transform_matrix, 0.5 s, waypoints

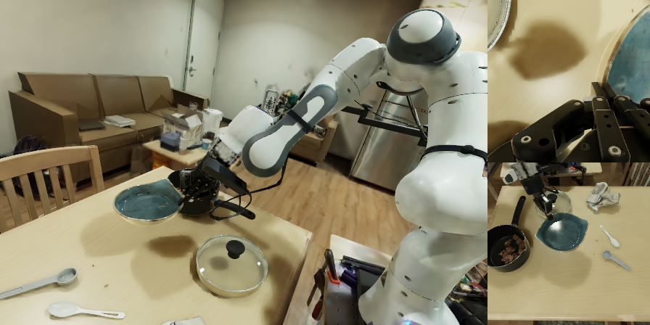R 592 -13 148, 41 30 -86, 70 50 51, 5. Camera 287 525 572, 25 -88 -40, -92 -35 20
matrix: -0.583 0.702 0.409 0.592 0.813 0.498 0.303 -0.013 0.009 0.509 -0.861 0.148; gripper: 0.005

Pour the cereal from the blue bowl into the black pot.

matrix: -0.126 0.831 0.541 0.572 0.992 0.105 0.070 0.030 0.001 0.546 -0.838 0.094; gripper: 0.000
